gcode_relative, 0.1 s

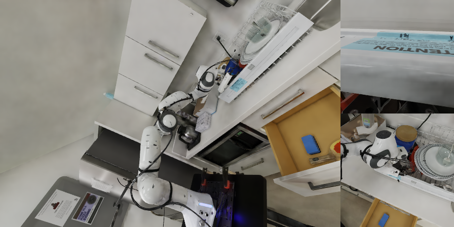R 780 -212 24, 6 -22 -97, -25 94 -23, 42. Camera -13 -764 542, 50 85 -15, 31 -34 -89

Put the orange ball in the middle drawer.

G91 G1 X-0.3 Y0.4 Z-0.3 A0.0 B0.0 C0.0 S40.0
